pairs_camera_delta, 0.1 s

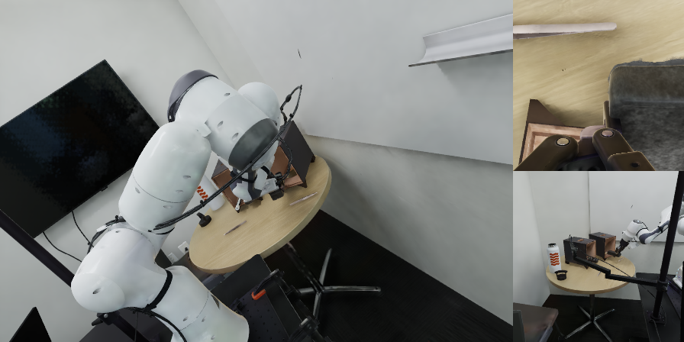R 80 80 1157, 53 46 71, -84 40 37, 43. Camera 579, -54 -77 -34

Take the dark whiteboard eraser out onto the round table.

position x=-30 y=+21 z=-37 rotation rx=-1.9 ry=-1.5 rz=-1.9 grip=-41
